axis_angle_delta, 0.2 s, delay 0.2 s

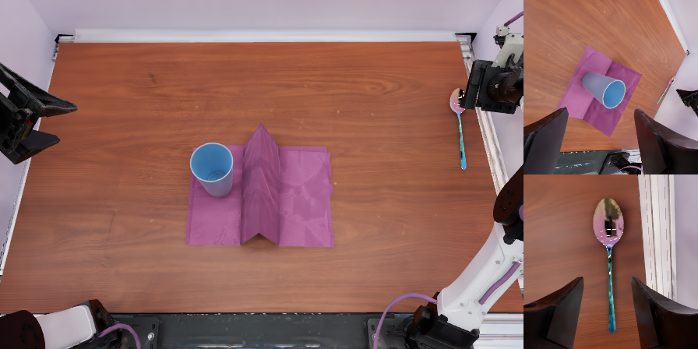R 493 -485 91, 58 -6 -81, -13 -99 -1, 49. L 317 328 312, 64 -27 -72, 45 -62 64, 64. Camera 1 2 851, 38 0 -92, 0 -100 0

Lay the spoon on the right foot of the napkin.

right position: -0.7 0.0 -1.1; rotation: 0.04 0.98 -0.18 2.7; gripper: 4.9
left rotation: -0.61 -0.03 -0.79 0.1
